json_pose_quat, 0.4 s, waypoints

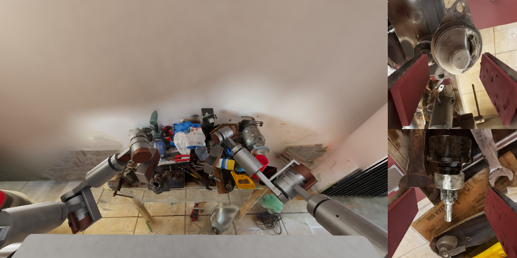R 511 -111 106, 1 0 -100, 84 -54 1, 54. L 421 225 194, 0 -1 -100, -98 20 0, 41. Base. Camera 61 0 881, 73 1 -68, 1 -100 -1
{"right": {"position": [0.511, -0.111, 0.106], "rotation": [0.004, 0.878, 0.478, 0.003], "gripper": 0.054}, "left": {"position": [0.421, 0.225, 0.194], "rotation": [0.001, 0.634, -0.773, 0.003], "gripper": 0.041}, "base": [0.000, 0.000, 0.000]}

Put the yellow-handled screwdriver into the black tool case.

{"right": {"position": [0.524, -0.017, 0.081], "rotation": [-0.107, 0.851, 0.474, 0.199], "gripper": 0.053}, "left": {"rotation": [0.001, 0.634, -0.774, 0.004], "gripper": 0.042}}
